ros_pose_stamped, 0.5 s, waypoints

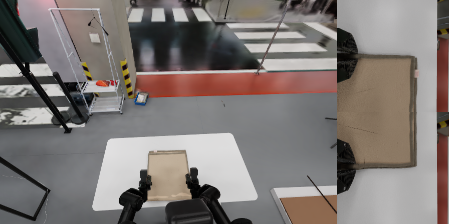R 469 -113 28, 72 1 -69, 1 -100 -1, 9. L 464 216 25, 72 0 -69, 1 -100 1, 9. Camera -47 67 1281, 69 -2 -72, -2 -100 0
right_pose: {position: {x: 0.4689, y: -0.1130, z: 0.0275}, orientation: {x: -0.920, y: -0.003, z: -0.393, w: 0.005}}
right_gripper: {position: 0.0094}
left_pose: {position: {x: 0.4639, y: 0.2163, z: 0.0248}, orientation: {x: 0.920, y: 0.006, z: 0.391, w: 0.001}}
left_gripper: {position: 0.0093}

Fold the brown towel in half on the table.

right_pose: {position: {x: 0.4458, y: -0.1158, z: 0.1100}, orientation: {x: -0.846, y: -0.004, z: -0.533, w: 0.004}}
right_gripper: {position: 0.0000}
left_pose: {position: {x: 0.4414, y: 0.2188, z: 0.1078}, orientation: {x: 0.849, y: 0.003, z: 0.529, w: 0.000}}
left_gripper: {position: 0.0000}
